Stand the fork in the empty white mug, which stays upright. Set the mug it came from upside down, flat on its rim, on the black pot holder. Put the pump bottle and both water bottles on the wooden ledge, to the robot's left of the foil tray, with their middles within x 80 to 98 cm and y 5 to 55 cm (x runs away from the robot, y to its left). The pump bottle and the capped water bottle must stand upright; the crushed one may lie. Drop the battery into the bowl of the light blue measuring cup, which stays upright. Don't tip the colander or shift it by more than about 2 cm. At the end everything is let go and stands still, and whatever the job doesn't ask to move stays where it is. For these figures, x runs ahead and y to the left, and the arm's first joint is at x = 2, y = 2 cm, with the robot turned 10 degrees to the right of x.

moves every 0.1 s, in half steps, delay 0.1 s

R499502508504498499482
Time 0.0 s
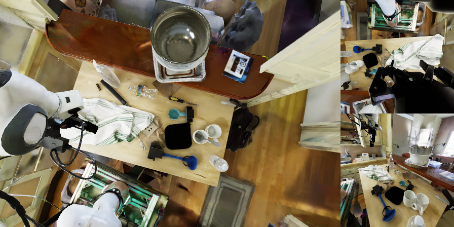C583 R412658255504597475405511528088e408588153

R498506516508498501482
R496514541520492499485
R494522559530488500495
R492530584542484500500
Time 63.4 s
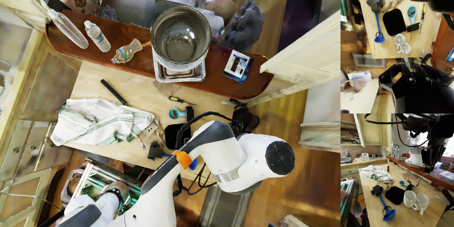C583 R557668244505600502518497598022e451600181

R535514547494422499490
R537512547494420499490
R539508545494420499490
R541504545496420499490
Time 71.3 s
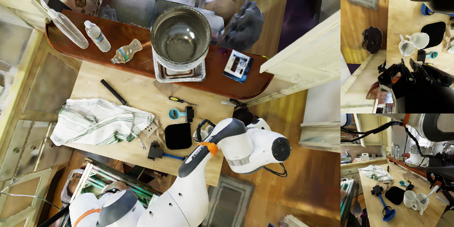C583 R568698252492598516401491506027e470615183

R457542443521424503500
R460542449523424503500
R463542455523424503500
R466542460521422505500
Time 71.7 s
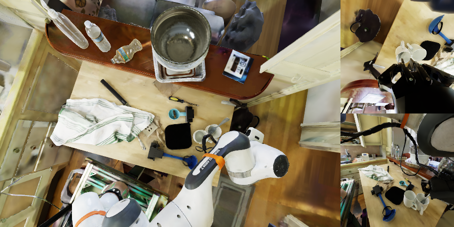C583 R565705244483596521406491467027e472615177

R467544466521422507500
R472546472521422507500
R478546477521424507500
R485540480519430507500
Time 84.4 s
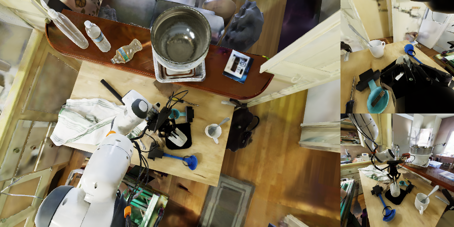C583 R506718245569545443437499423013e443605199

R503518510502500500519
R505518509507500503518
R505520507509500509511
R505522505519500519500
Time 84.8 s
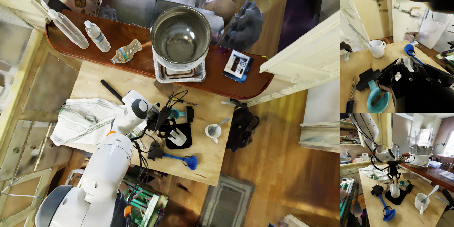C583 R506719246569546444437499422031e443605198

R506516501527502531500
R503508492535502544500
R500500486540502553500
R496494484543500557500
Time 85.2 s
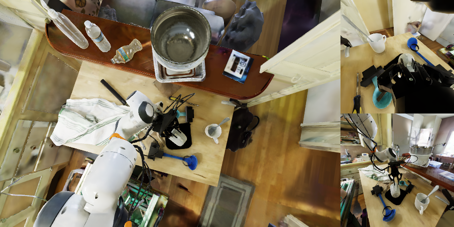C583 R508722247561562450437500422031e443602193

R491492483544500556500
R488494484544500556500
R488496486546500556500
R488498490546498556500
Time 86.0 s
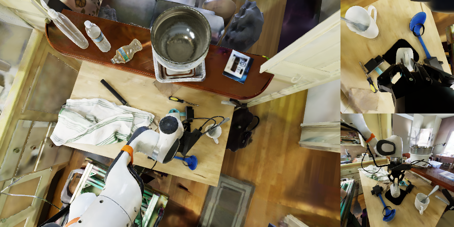C583 R508721244508599490436498423031e437593174

R502500502548500552500
R503502506548498552500
R501504508548498554500
R500506514549498558500
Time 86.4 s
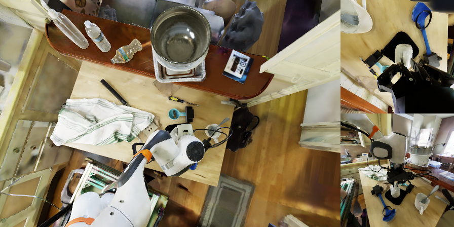C583 R508721242486598511436499423031e439593172

R505508520551498559500
R507510523549498558500
R510510527546498554500
R512508529537498543500
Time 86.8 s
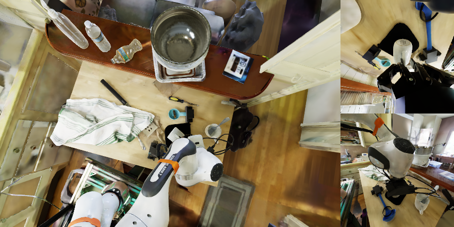C583 R507722240459585532436499423031e449596169

R512504529529500532500
R510498529521500521500
R506494527516500514500
R503490524511500508500
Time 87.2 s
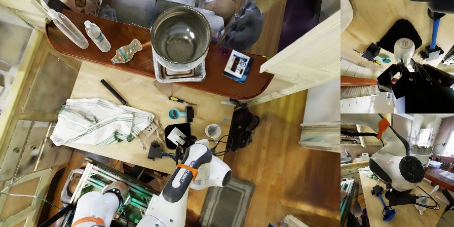C583 R508724241451578539437498423031e457600168

R503490520509500507500
R503490520509500507469
R502494516507500505469
R503500510505500505472
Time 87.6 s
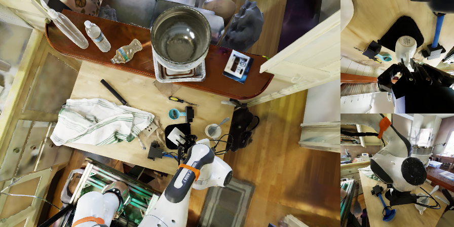C583 R508722243449576541437499423024e458601168

R503504504503500504481
R502504502500500502488
R500504502500500500488
R500504502500500498488
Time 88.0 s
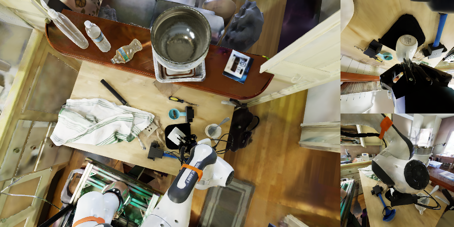C583 R509722244447574542437499423012e459602168

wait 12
R500496500
R500490498
R500470498
R500452498
R498438500493500491490
R494426501488500484490
R486430504473502469490
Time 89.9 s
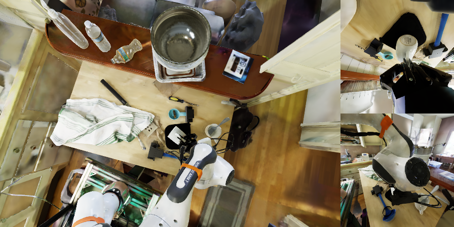C583 R509720245448575542437501422012e458601168

R480440503461502457490
R469454498452502448490
R463464495447504443490
R462468491447504439490
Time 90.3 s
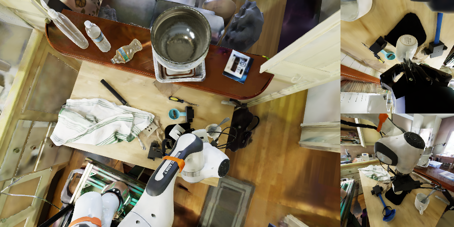C583 R508714250463588530438501421012e447596171

R468472486447506439490
R475476483448506437490
R483480482450506436490
R490488483452506436490
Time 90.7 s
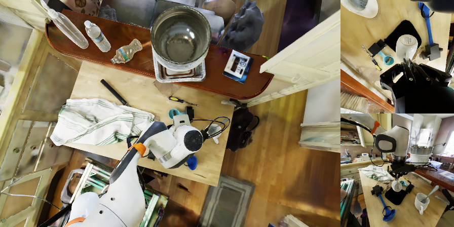C583 R503713253490599506439498421012e436592173

R494494485454506436490
R500502488454506434490
R503508490454506434490
R505514491454506436490
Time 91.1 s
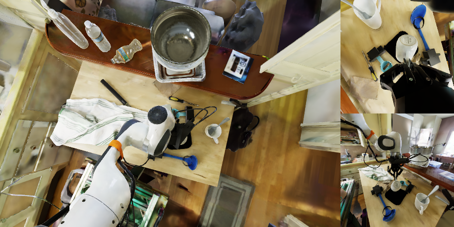C583 R499716252523595479439498420012e433593177

R510514497456508436490
R517512504459508437490
R524510511461506439490
R528512514471506450490
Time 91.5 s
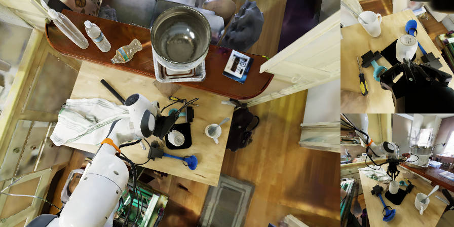C583 R495722251547578459439496421012e439597186

R531516516478506459490
R536514511488506469490
R539510506494506475490
R541496504497504480490
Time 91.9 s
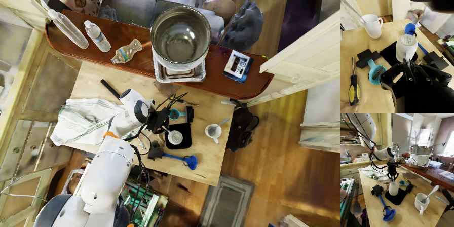C583 R494730252554569453438495421012e445604195

R539484502499504482490
R535476503502504484490
R531474504502504484490
R531474504502502484490
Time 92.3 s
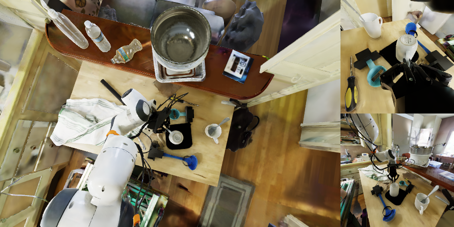C583 R495732252555568452438495422012e446606197

R531474502500502484490
R531474502500502484490
R531474502500502486490
R527474502500502488490
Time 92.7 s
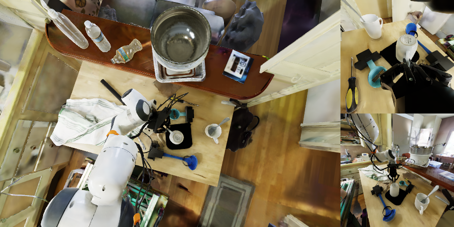C583 R496731252556567452437496422012e446606197

R516478502501502490490
R508484501501502494490
R500490500
R498494498
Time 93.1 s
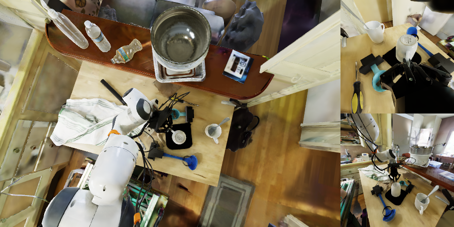C583 R499729253559564451436500423012e447606197

R498496498
R498498498
R498498498
R498498498
R498498498
R498498498
R498498498
R497498496
R497498496
R497498496
R497498496
R497498496
R497500496
R499500496
hold
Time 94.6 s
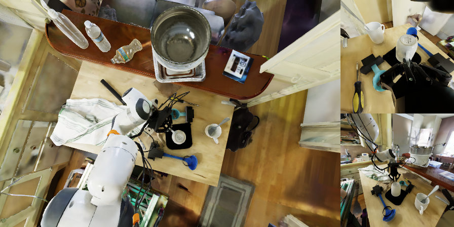C583 R499728253559564451436500423012e446606197

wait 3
R500504500
R500506500
R500512500
R500518500
R500526500
R500532502
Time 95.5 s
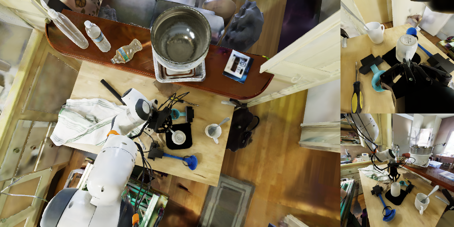C583 R499728252559564451437500423012e446606197

R503534504
R505536507
R505532509
R508526511
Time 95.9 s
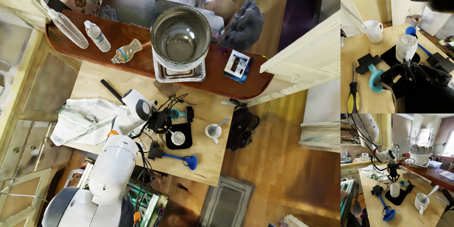C583 R498730251559564450436499423012e447606197

R508520513502498500533
R508518515502498500533
R503510520502498500532
R497502523502498500523
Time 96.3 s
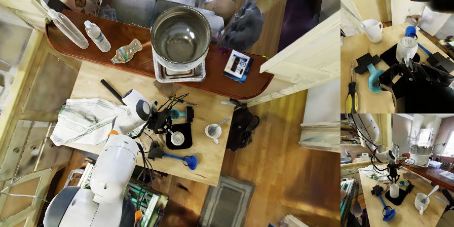C583 R498731251559564450436499423026e447607198

R479480533502498500514
R464456544502498500506
R450420546500500500540
R439390541500502502540
